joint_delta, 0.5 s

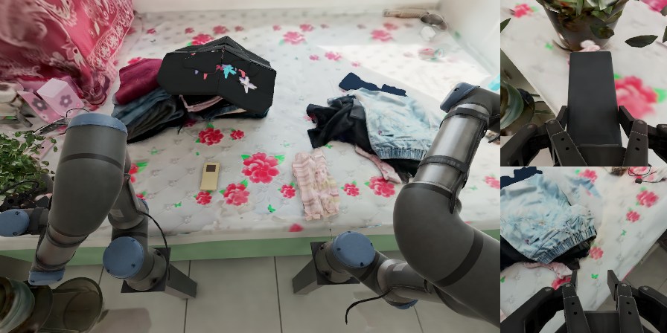R joints -131 -79 -98 -68 89 2, 297 -811 401, 31 -30 -90, -70 -72 0, 43. L joints 11 -77 -151 -19 62 48, 188 758 101, 40 42 -82, 72 -69 0, 71. Camera -186 -26 992, 55 -2 -84, -4 -100 0

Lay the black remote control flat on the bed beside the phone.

R500500500500500500499 L430482510510523464489
